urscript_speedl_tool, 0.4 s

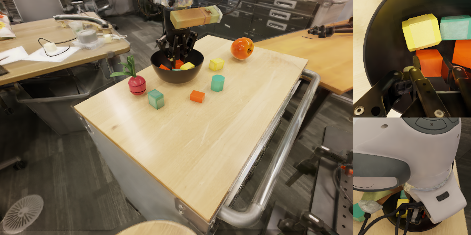R -1 276 546, 0 100 0, -86 0 -51, 33. Camera 313, -2 70 71, 100 2 0

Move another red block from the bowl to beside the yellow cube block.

speedl(in_tool([0.030, -0.048, -0.131, -0.01, 0.00, -0.51]), a=5)
rq_move(254)
